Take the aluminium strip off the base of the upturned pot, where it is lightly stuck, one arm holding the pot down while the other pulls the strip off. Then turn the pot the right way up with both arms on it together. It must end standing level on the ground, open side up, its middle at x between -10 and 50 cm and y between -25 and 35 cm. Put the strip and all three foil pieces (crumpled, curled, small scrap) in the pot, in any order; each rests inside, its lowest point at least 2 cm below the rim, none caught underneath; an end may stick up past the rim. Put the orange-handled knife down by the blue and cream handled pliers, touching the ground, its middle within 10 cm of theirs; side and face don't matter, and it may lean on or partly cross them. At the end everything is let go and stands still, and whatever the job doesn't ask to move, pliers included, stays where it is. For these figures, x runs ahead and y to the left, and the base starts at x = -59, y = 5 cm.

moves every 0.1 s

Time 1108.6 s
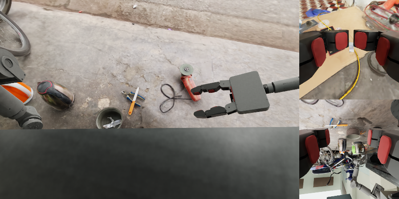C566 R564669320415553500499499400106e671572264 L332702211450559437424504565002e382573304 E500565

L510495511503501498498
L509495511503501498498
L509495510503500497498
L510495511503500497498
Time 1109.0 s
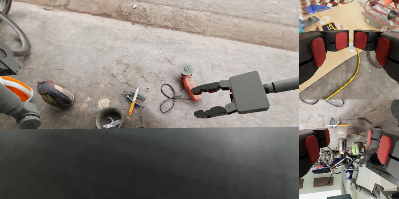C566 R564669320415553500499499400106e671572264 L335700215451562439425505566002e383567306 E500565

L510495511503500498498e508485505
L507497508e508490504
L508498508502500498498
L509496509502500498498
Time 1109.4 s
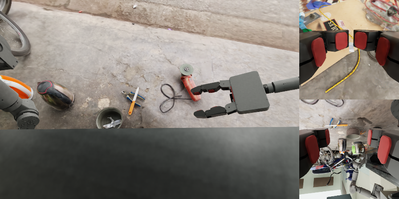C566 R564669320415553500499499400106e671572264 L340698219453566441425505565002e385561308 E500565

L510496510503500498498
L510496511503500498498
L510497511503501498498
L510497511503501498498
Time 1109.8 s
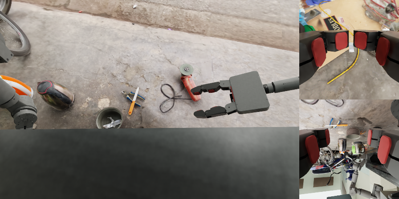C566 R564669320415553500499499400106e671572264 L344697222455570444425504566002e389556309 E500565

L510496510502500497498
L508497509
L508499511503500499498
L510498509503500499498
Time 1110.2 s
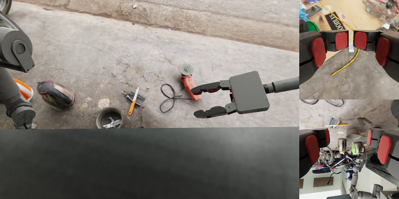C566 R564669320415553500499499400106e671572264 L347695226457572446425504566002e406552311 E500565

L511498510503500498498
L511497510503500498498
L511496510503501498498e515488498
L511497511503500498498
